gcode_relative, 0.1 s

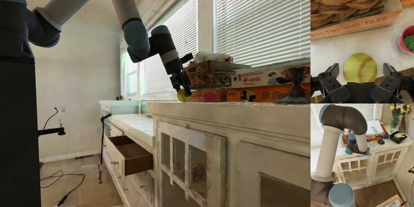R 572 -334 35, 33 -18 -93, -50 -87 -1, 85. Camera 23 -746 21, 67 74 -3, 74 -67 -2

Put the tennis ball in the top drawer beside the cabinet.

G91 G1 X0.0 Y0.0 Z0.0 A0.0 B0.0 C0.0 S80.6
